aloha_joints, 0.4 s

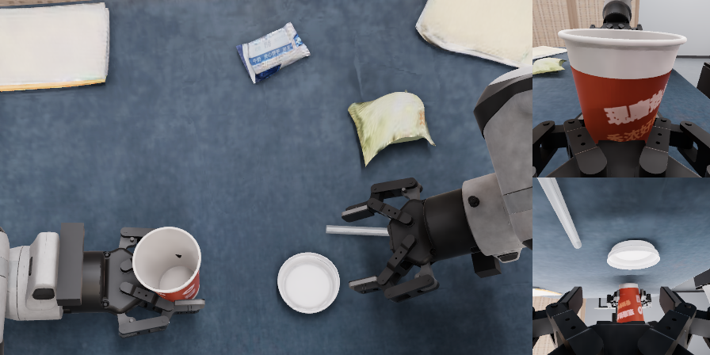R joints 14 17 -18 -144 75 114 -22, 404 -107 80, -3 84 -54, -100 -2 2, 85. L joints -3 32 14 -142 -84 94 129, 378 96 53, 6 -98 -21, -100 -6 0, 53. Camera 121 7 842, 45 -1 -89, -2 -100 0
[-0.054, 0.560, 0.246, -2.479, -1.471, 1.642, 2.251, 0.63, 0.240, 0.289, -0.309, -2.507, 1.313, 1.995, -0.384, 1.00]

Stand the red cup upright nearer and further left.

[0.006, 0.545, 0.307, -2.539, -1.364, 1.610, 2.311, 0.62, 0.272, 0.308, -0.303, -2.535, 1.300, 2.115, -0.426, 1.00]
